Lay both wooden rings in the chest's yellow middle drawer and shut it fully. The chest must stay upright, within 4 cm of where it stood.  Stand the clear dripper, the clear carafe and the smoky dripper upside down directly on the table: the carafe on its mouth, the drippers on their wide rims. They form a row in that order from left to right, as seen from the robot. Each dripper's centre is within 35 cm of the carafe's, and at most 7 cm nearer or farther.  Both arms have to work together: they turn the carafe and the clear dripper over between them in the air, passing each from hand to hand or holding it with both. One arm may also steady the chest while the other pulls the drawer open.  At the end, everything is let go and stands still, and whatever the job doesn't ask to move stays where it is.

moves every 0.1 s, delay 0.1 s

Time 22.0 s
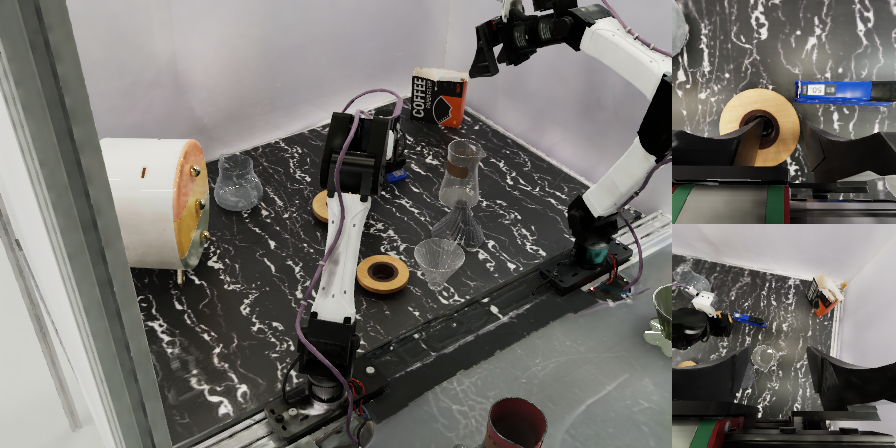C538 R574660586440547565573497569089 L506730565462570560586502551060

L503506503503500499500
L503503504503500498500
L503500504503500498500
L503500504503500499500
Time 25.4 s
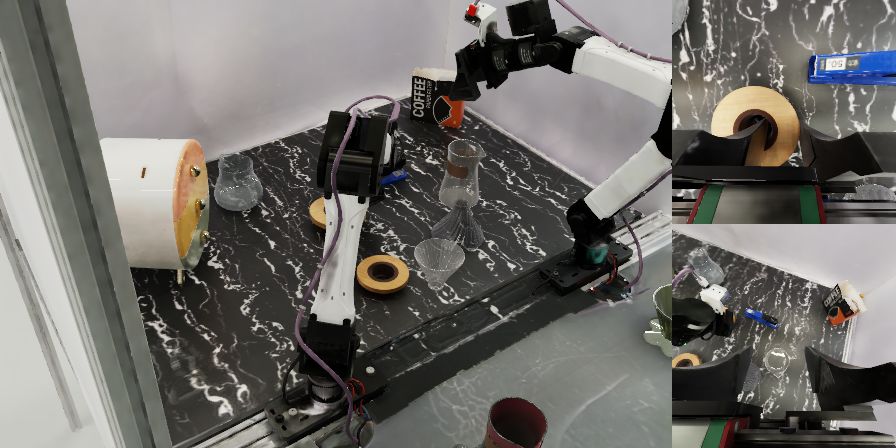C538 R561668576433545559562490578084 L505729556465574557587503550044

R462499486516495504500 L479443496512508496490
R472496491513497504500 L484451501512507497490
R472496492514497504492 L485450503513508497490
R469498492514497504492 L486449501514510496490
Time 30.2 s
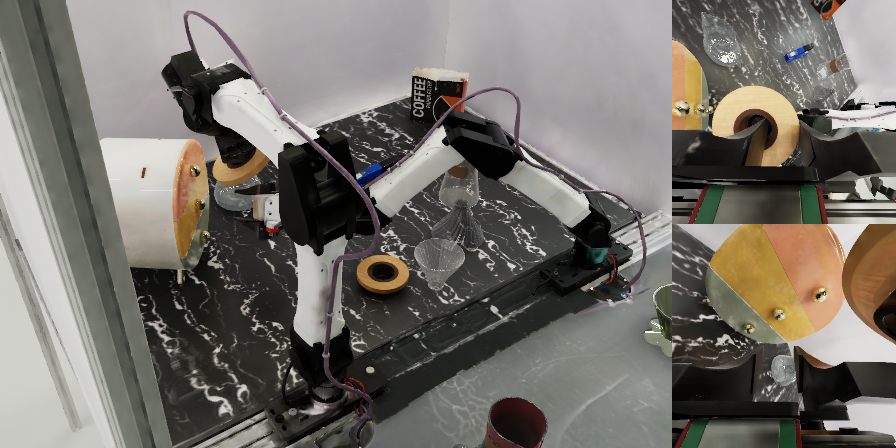C538 R449702520401500511506414551048 L467666514532557575589455497044

R488501492501497499500 L496482507510504505490
R489501493 L496488506507503503490
R491501493 L497495504504502502490
R494501493 L498498502
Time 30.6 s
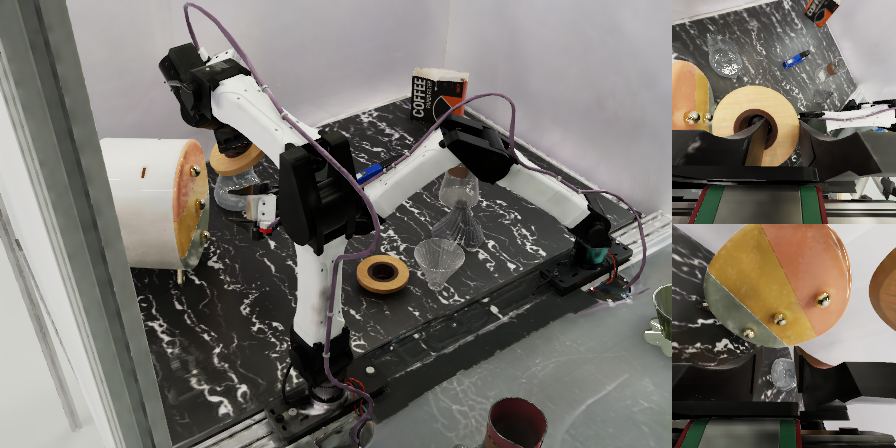C538 R446702519401500510505414551048 L466662516533553578590458491044

R496501493 L498499502
R496499493
R496499493
R496499494
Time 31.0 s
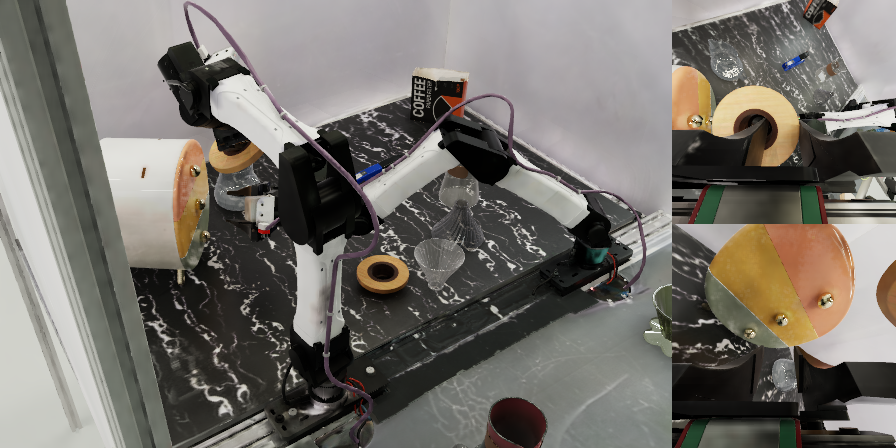C538 R446703519401501510504414551048 L466662516533552579591459489044

R497499494
R498499494
R499499496
R500499496
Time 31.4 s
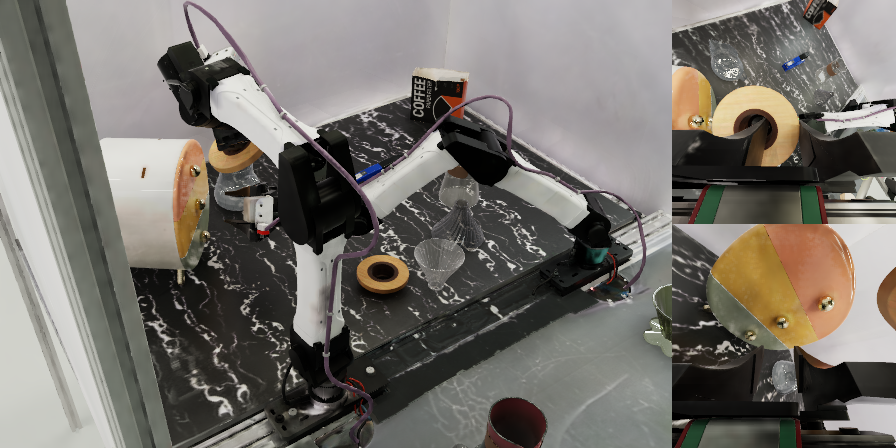C538 R445702518400501509504414550048 L466662517533552579591459489044

R500500498
hold
hold
hold
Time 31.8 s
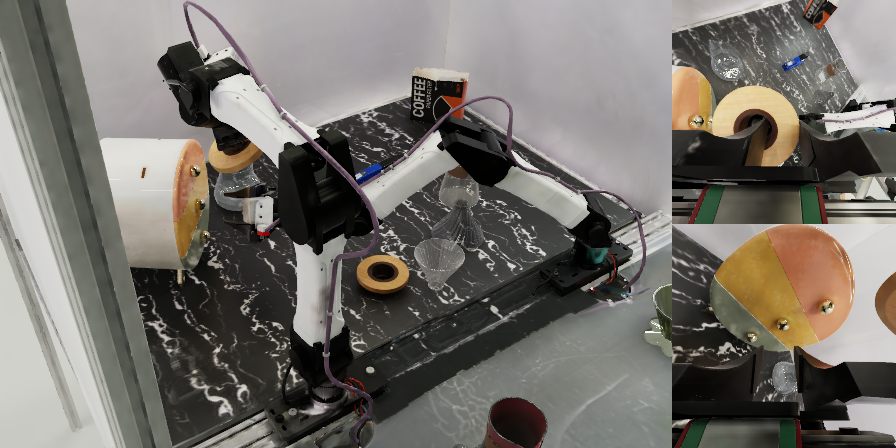C538 R445702517400501508503414550048 L466662517533552579591459489044

hold
R495495502500499500500
R489490502500497500500
R480490503
R474494505
R474502506
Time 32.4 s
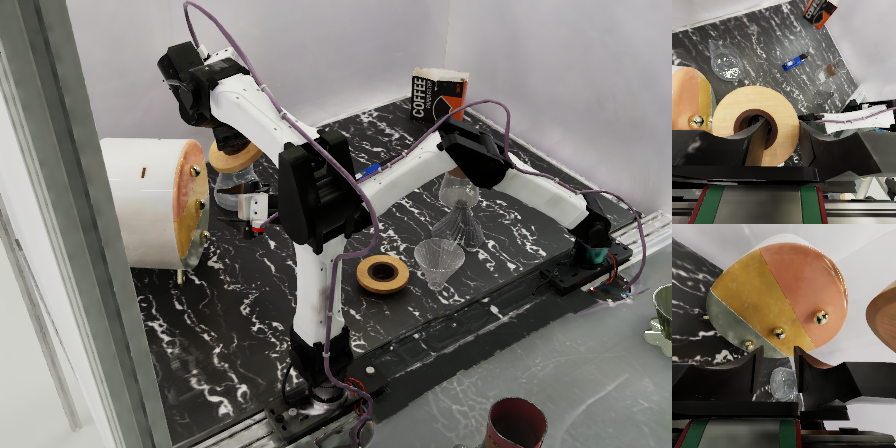C538 R441698516400498505504414550048 L466662517533552579591459489044

R477511507500500496500
R483515508500501495500
R487511509500501496500
R493507509500501497500
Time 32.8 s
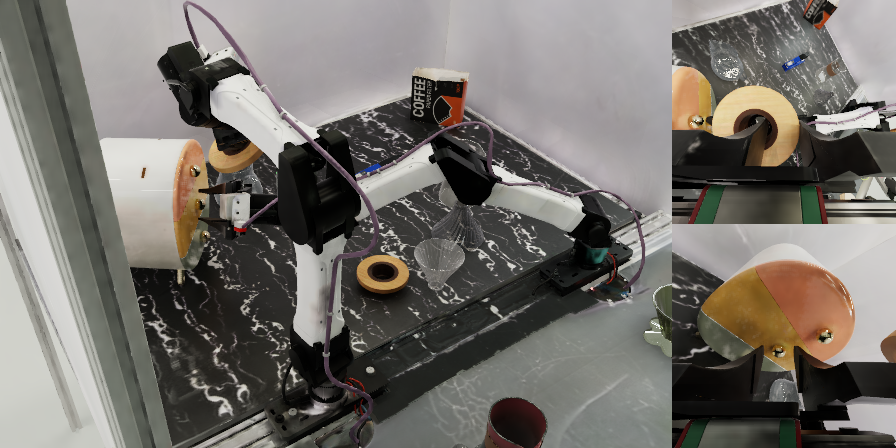C538 R433699515400498504504414550048 L466662517533552579591459489044

R497503509
R500502510
R500500510
R500499510
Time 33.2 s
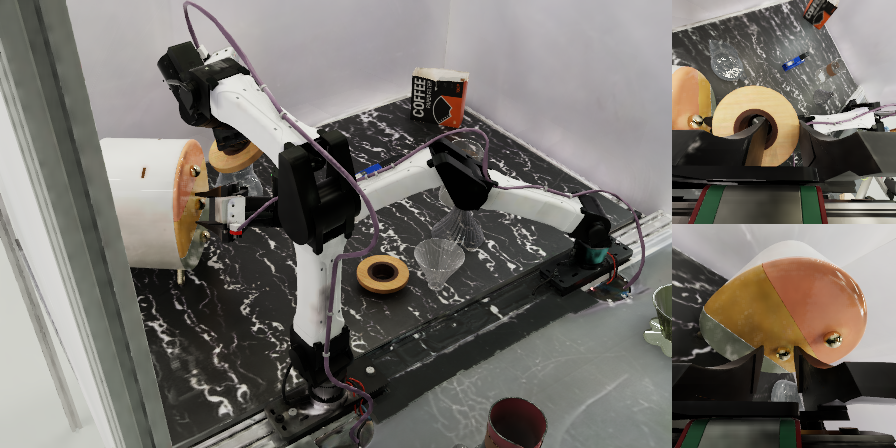C538 R432700515400500504502414550048 L466662517533552579590459489044

R500498510
R500498510
R500498508
R500498505500501500460
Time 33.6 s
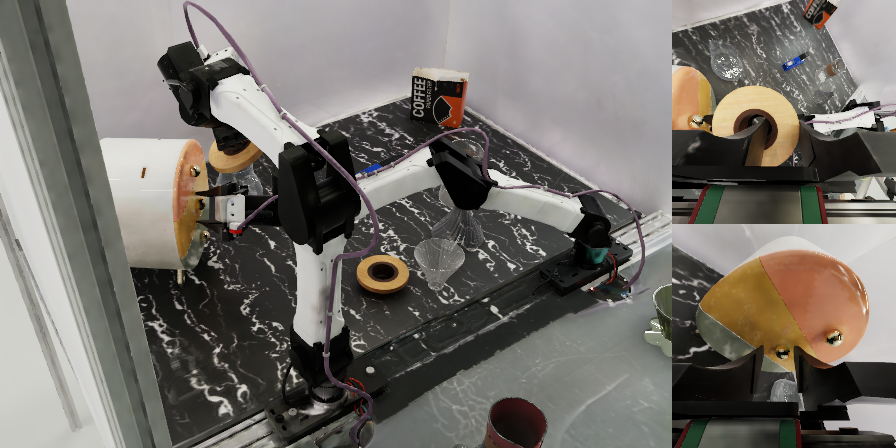C538 R432701516400501504502414550048 L466662517533552579591459489044

R500498501500501500460
R500498498500500500464
R500498498500500500479
R500498498500500500479
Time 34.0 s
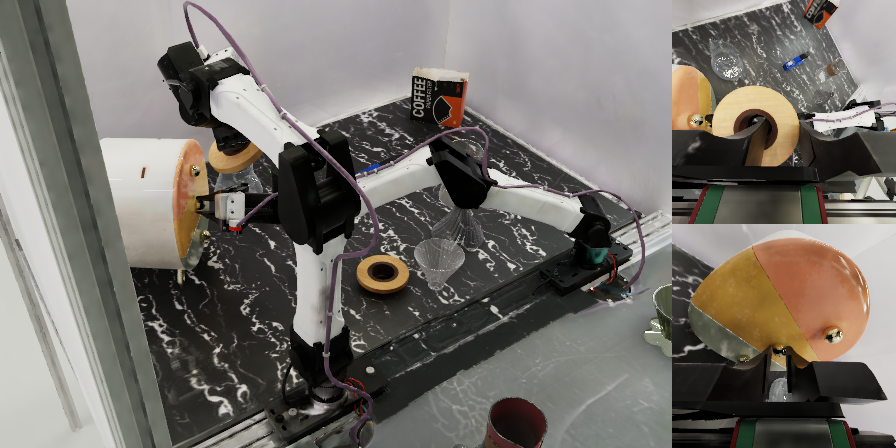C538 R432701518400501505502414550022 L466662517533552579591459490044

R500498498500500500479
R500498499
hold
R506498500
R512499500
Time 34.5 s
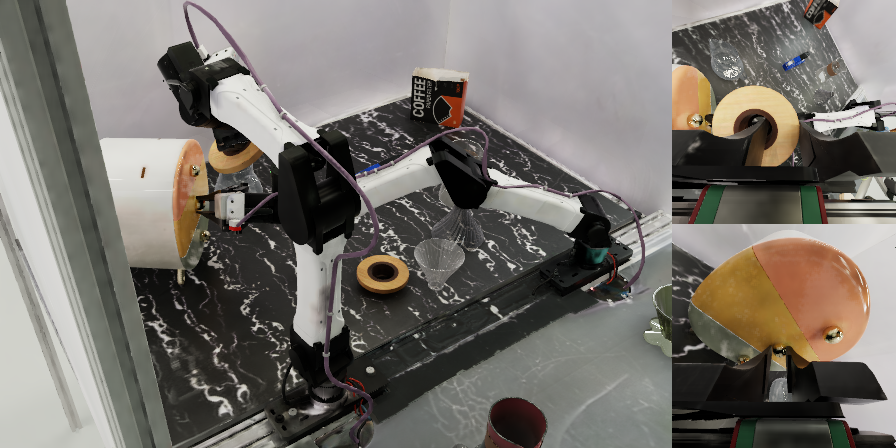C538 R432701518400501505502414550022 L466662516533552579591459490044

R519499499
R525498499
R530498499
R534498499
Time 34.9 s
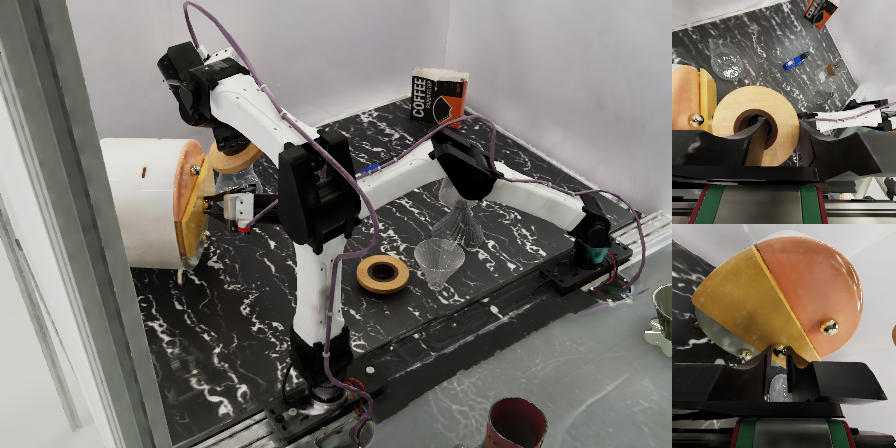C538 R436701518400500505502414550022 L466662516533552579591459490044

R540498498
R543498498
R545498498 L502505500500500499490
R542497498 L503509500499501498490
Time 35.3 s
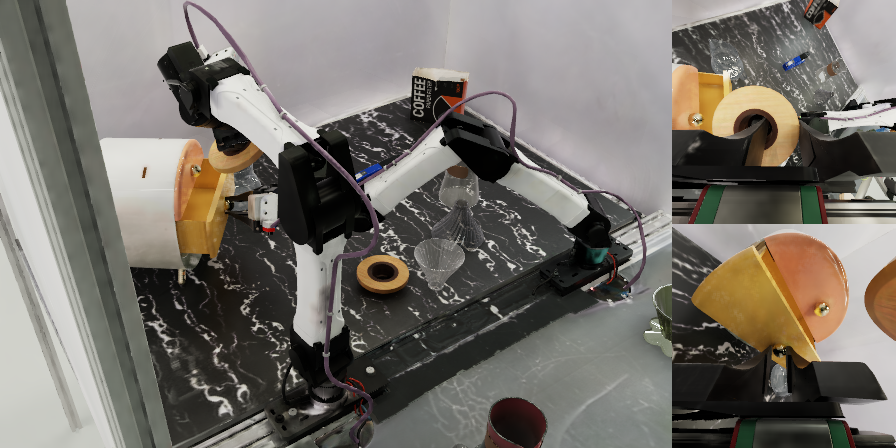C538 R447701517400500504502413550022 L466662516533552579591459490044

R537497498 L503511500498501497490
R531497497 L504514500498502496490
R527497497 L505515501498502496490
R524497497 L506517501498503495490
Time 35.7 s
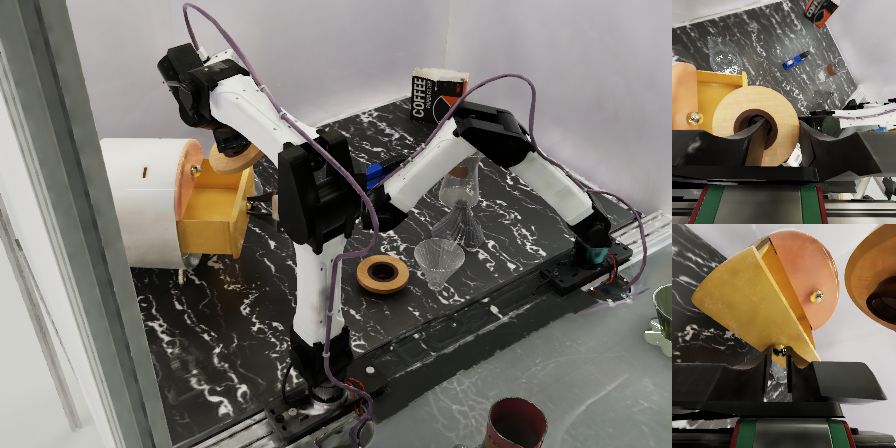C538 R457701517400501504501413550022 L466663516533553578590458490044

R522497498 L506515501498503496490
R520496498 L506512502499503496490
R518496497 L506510502500503496490
R518497497 L507510502500503496490
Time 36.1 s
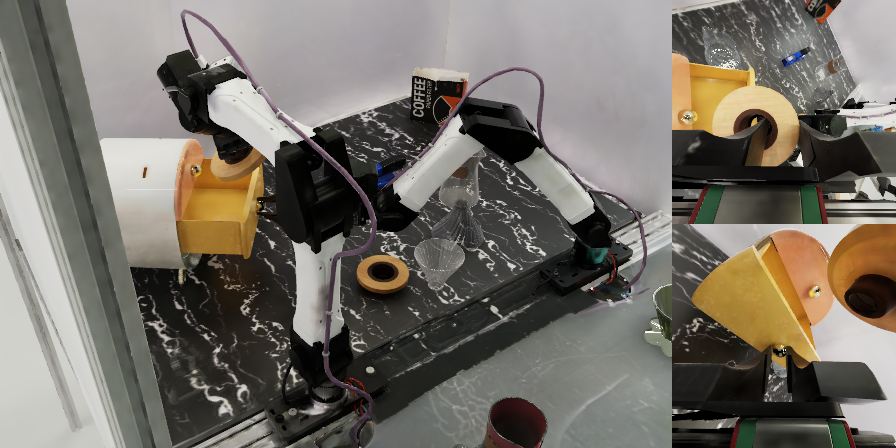C538 R461701517400501504501413550022 L466666516534554577589455492044

R518496498 L507510502500503496490
R517496498 L507509502500504496490
R513496498 L507508502501504497490
R511496498 L507506502501503497490
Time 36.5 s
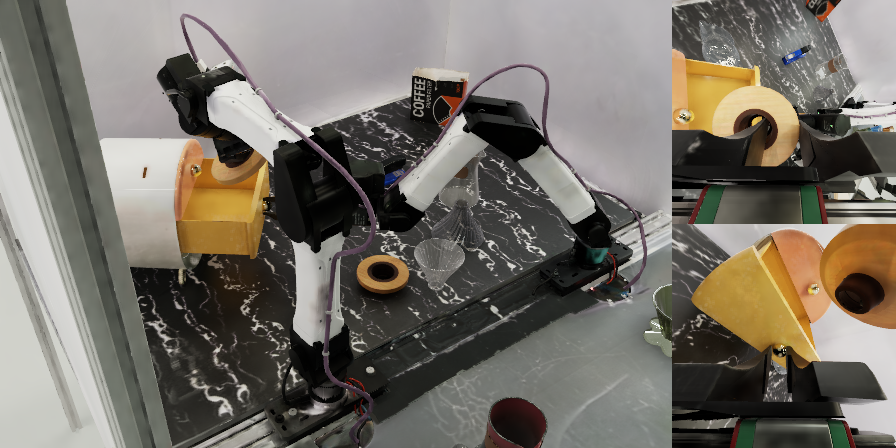C538 R464701517400501504501413550022 L466668516535555576589454492044

R509496498 L508505502502504497490
R509496498 L507503502502503498490
R509496498 L507503502502503498490
R509496498 L507502501502503498490
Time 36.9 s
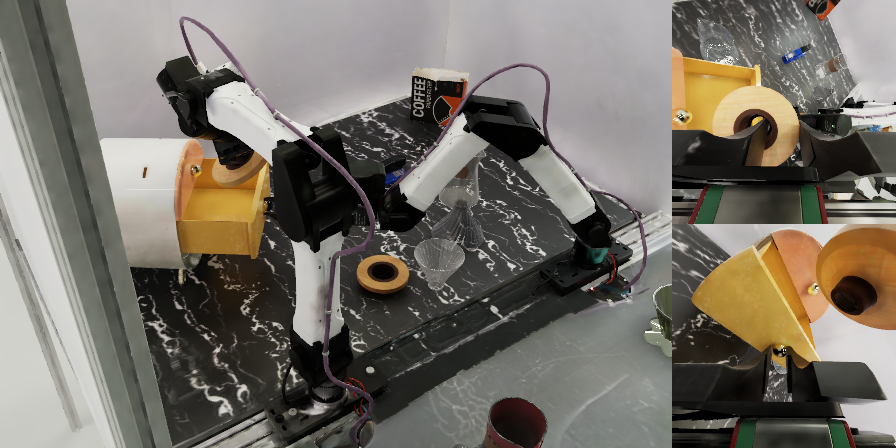C538 R464701517400501504501413550022 L466669516536555576588453492044

R508496498 L506499501502503498490
R504496498 L504497501
R502496499 L502497501
R501496499
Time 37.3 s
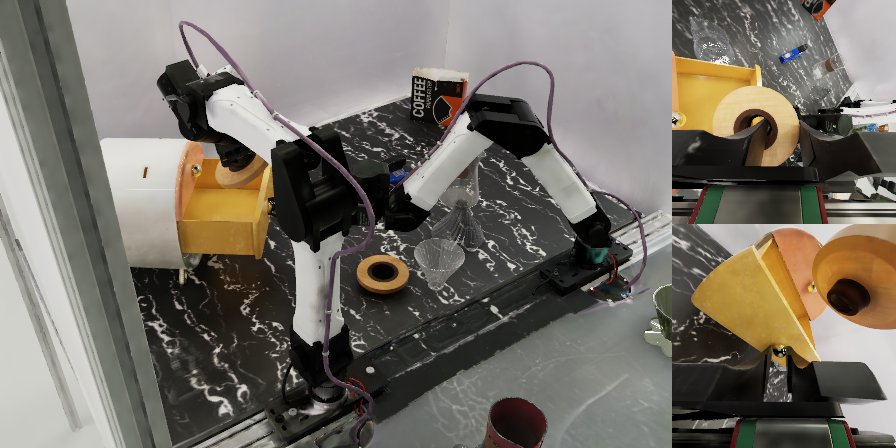C538 R466701517400501505501413550022 L467669516538553576587451490044

R501496499
R500496499
R500497499
R499497499
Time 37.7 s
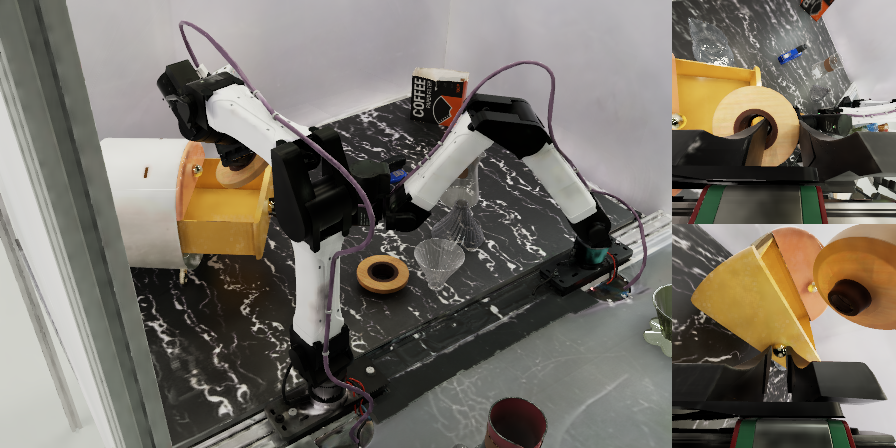C538 R466701517400502505501413550022 L467669517539553576587451489044

R500497499
R499497499
R499497500
R499497500
R499497500
R500497500
R500497499
R499497500
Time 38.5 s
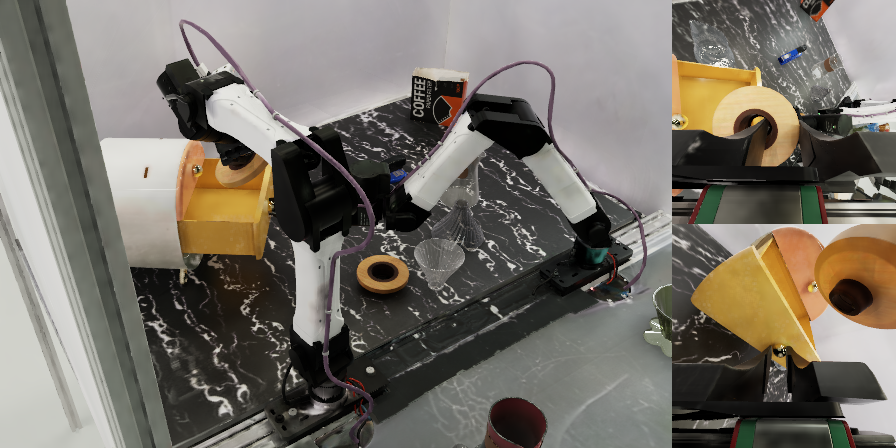C538 R466701517400502505501413550022 L467669517539552576587452489044

R500497500
R500497500
R500497499
R500497500 L504508499498503500490
R500497500 L507515499496506499490
R499497499 L501523499496506499490
R500497500 L494527499496505499490
